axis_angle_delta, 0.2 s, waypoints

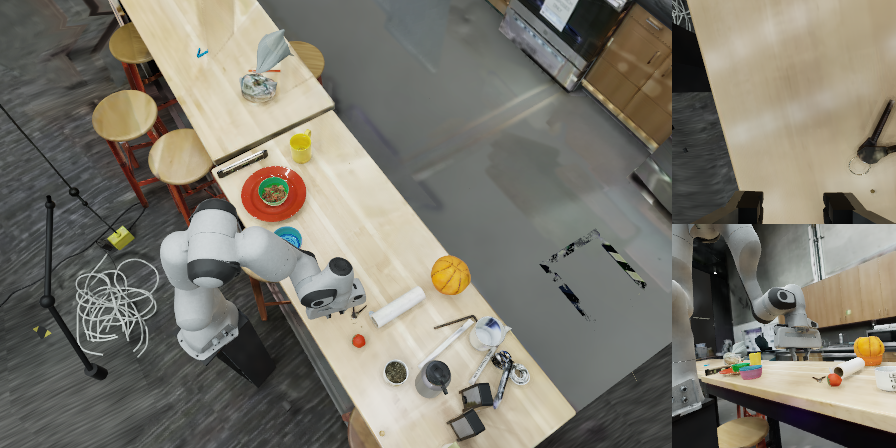R 259 -320 100, -19 -9 -98, 86 -50 -12, 33. Camera -101 -624 1684, 35 29 -89, 64 -77 0

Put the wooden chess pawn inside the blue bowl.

position: -1.5 -3.0 -0.2; rotation: 0.48 -0.88 -0.03 1.0; gripper: 3.3
